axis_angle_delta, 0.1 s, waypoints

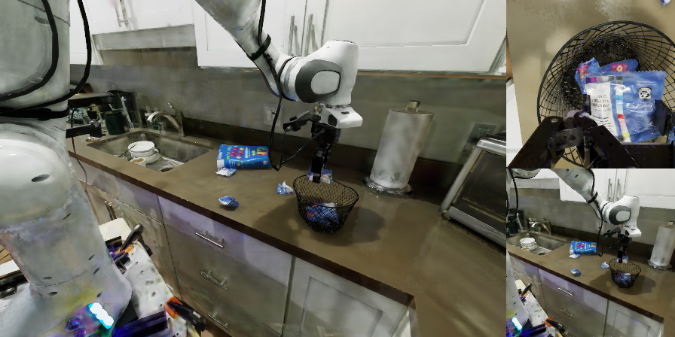R 582 -170 152, 3 1 -100, 96 28 4, 59. Camera 49 -420 448, 63 63 -45, 71 -70 1

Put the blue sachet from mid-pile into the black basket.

position: 0.1 -1.6 -3.3; rotation: 0.07 -0.14 0.99 1.7; gripper: 2.0
